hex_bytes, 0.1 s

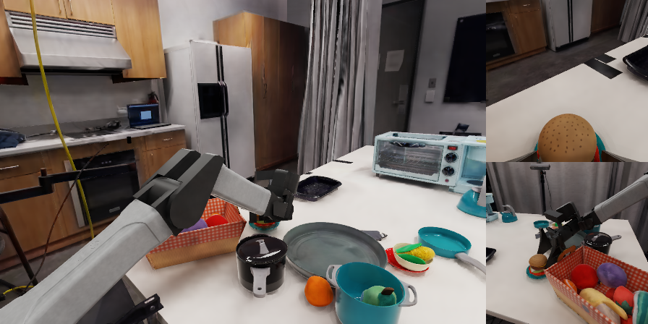R 58 379 737, -15 31 94, 99 2 15, 74. Camera 423, -1 26 96, 100 4 0

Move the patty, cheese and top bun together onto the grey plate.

8058068047F78007FE161
